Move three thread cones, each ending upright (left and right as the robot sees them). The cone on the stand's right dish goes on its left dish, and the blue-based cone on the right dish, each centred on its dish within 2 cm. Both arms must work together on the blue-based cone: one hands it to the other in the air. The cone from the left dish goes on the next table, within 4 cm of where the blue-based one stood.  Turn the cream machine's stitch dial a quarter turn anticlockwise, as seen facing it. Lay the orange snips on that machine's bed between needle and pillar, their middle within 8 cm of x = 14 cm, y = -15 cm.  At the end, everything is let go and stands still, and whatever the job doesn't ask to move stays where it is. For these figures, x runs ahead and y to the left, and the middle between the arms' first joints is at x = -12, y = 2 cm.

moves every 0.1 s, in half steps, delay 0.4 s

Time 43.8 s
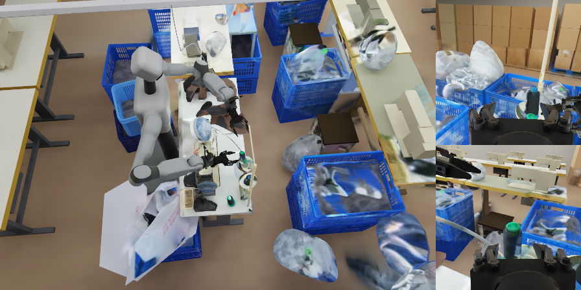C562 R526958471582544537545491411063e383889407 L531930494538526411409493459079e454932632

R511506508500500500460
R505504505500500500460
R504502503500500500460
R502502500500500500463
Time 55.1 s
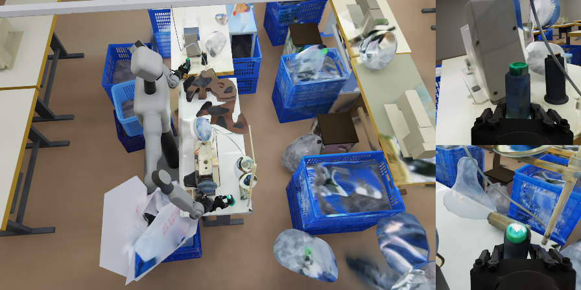C562 R512999415567560543561487422043e402898408 L424999717536526590590514460039e339922672

hold
hold
hold
hold
R499470506 L500510500
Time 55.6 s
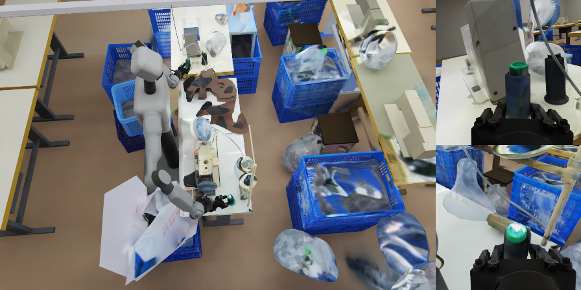C562 R513999415568560543561487422043e401898407 L424999717536526590591514460039e339922672

R498442512 L500518500
R502396516 L500526498e467544459
R499370520 L500526498e457552446
R501348522501502494490 L496520501
R499344522501502494490 L501510504
R507356539501506494490 L504506503500500500531e480524471
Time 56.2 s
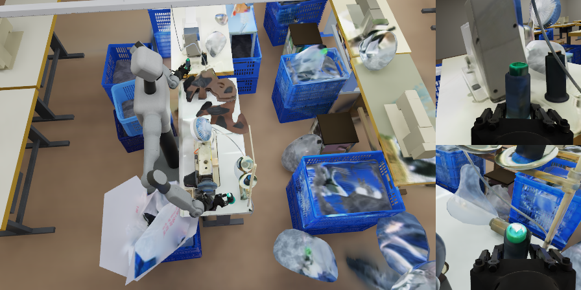C562 R511999418566562543562488422043e392896407 L424999717536526589590514459039e338925669

R514370556501512494490 L500506498500500500531e475524464
R524396588501518496490 L498500500500500500528
R532410607501522496490 L502498500500500500511
R543434625500518498490 L496496485e483508477
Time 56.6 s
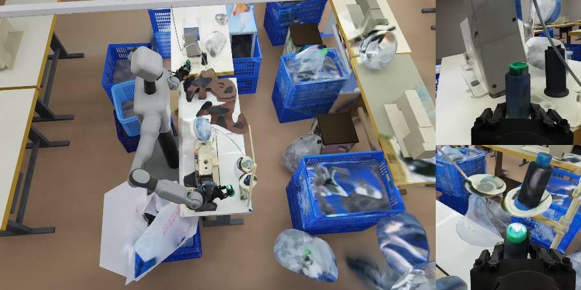C562 R511975424568561542560488421043e374894408 L424999717536526590590514460041e333931663

R557450627500514498490 L490492470e472510468
R576476623498506498490 L481488449
R588494623498500498490 L476484438
R576520597 L475484432e458504450
